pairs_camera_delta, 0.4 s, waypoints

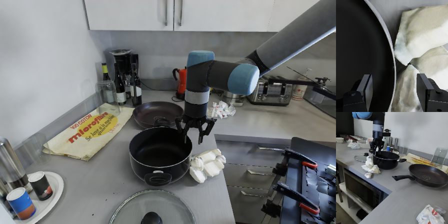R 91 99 597, -1 89 45, 99 7 -11, 42. Camera 504, 1 -89 -45

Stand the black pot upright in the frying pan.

position x=+3 y=+54 z=+28 rotation rx=-0.1 ry=+0.0 rz=+0.0
